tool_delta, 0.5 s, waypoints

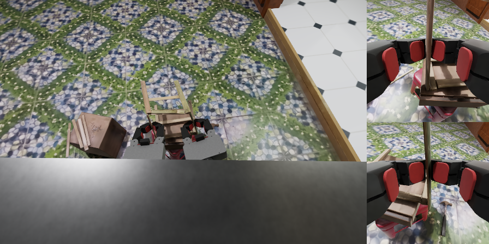R 59 869 418, -17 46 87, 95 -17 27, 2. L -164 863 398, 2 44 90, 100 -9 2, 2. Base. Camera 983, 0 90 43, 100 -1 0

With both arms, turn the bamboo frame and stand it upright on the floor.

R565512468500501499498 L565506471500501500498 B500500500
